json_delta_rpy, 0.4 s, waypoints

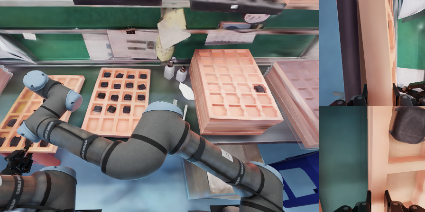R 557 474 54, 26 15 -95, 4 99 16, 21. L 329 602 32, 97 -4 -25, 25 -1 97, 34. Camera 83 1 774, 54 -3 -84, -3 -100 2

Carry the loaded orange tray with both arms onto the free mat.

{"right": {"position": {"x": 1.0, "y": 0.5, "z": -5.1}, "rotation": {"roll": 0.1, "pitch": -0.1, "yaw": -0.1}, "grip": 0.00}, "left": {"position": {"x": 0.0, "y": -0.4, "z": -8.0}, "rotation": {"roll": -0.2, "pitch": 0.0, "yaw": 0.0}, "grip": 0.00}}
